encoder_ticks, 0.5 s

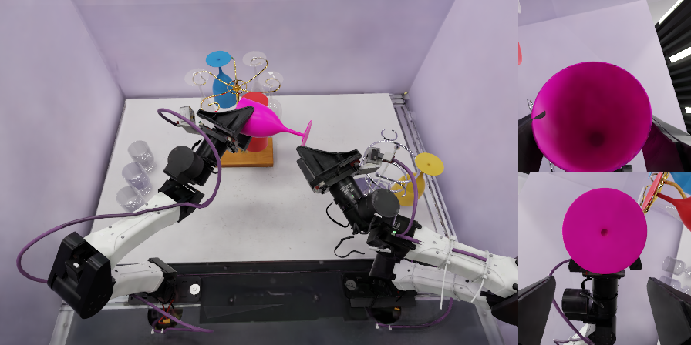R joints 61 41 35 22 33 67, 197 -74 383, 86 45 24, 32 -11 -94, 90. L joints -36 67 43 43 -1 -85, 302 45 400, 77 -54 33, -31 12 94, 80. Camera -204 25 954, 53 0 -84, -2 -100 -2
2737,2512,2441,2294,2419,2816,90,1639,2812,2532,2542,2035,1076,80

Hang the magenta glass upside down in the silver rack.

2714,2516,2455,2272,2387,2824,90,1638,2815,2532,2540,2035,1077,39
